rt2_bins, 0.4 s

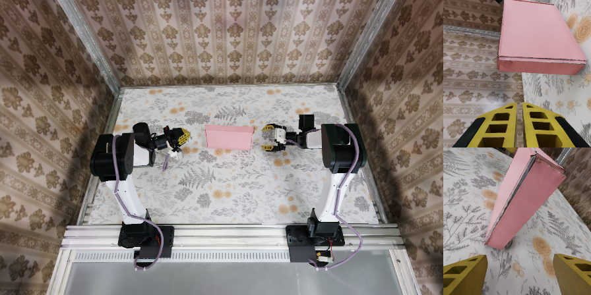R 390 -151 62, 23 93 -29, 89 -8 45, 61. L 386 171 107, 41 -90 -13, -20 5 -98, 0. Camera -169 0 946, 50 3 -86, 0 -100 -3

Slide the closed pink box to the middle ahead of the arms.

0 127 130 124 135 177 126 86 129 129 128 128 128 128 255
